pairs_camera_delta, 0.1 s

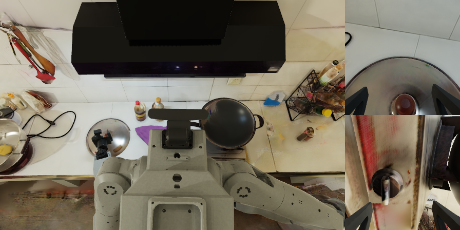R 346 345 1342, 3 -57 82, 2 -82 -57, 72. L -477 122 1428, -27 -59 76, 96 -26 13, 75. Camera 1459, -1 -48 -88

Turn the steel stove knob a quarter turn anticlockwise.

R: position x=+2 y=+10 z=-13 rotation rx=-1.4 ry=+0.0 rz=-0.2 grip=+1 | L: position x=+0 y=+0 z=+0 grip=+2
